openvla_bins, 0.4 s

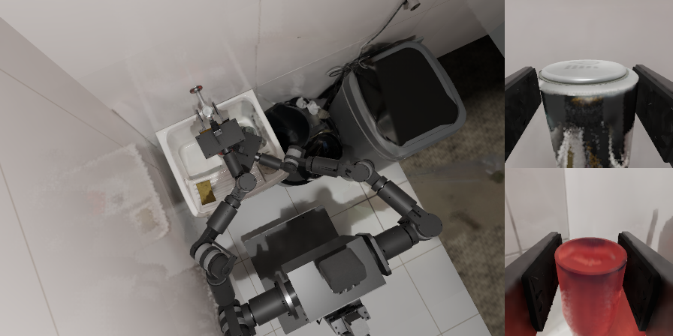R -136 -100 1312, -94 -34 9, 35 -92 17, 32. L -165 -209 1166, -45 -89 6, 89 -44 8, 57. Camera 1394, 0 -18 -98

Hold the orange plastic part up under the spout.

128 128 128 128 128 128 43 130 128 129 127 131 147 153
